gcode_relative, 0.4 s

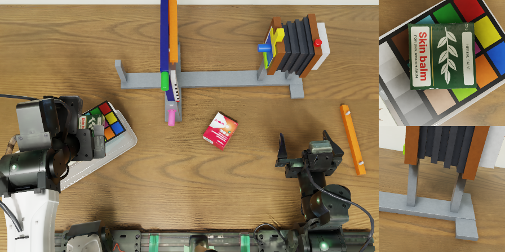R 244 -247 167, 99 1 -12, 3 -99 15, 95. L 235 273 204, 50 1 -87, 3 -100 0, 87. Camera 22 31 890, 33 -1 -94, 0 -100 1

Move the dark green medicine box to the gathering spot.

T2 G91 G1 X3.2 Y1.3 Z-6.5 A0.0 B0.2 C0.0 S86.0
